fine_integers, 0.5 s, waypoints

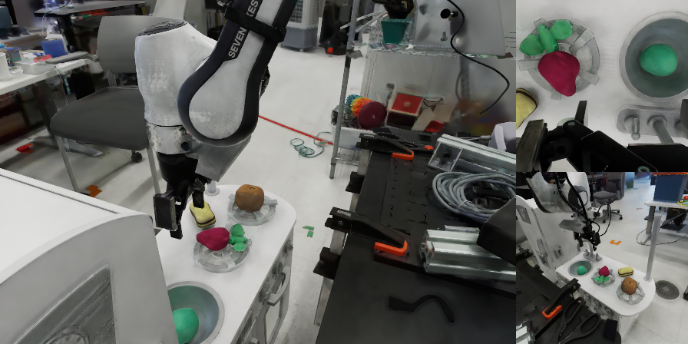R 623 127 169, 0 0 -100, -14 99 0, 87. Camera 291 522 598, 36 -76 -54, -90 -43 0
62349,12743,16865,-2231,31323,12,8722

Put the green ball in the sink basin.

62206,12747,17073,-2262,31373,41,8740
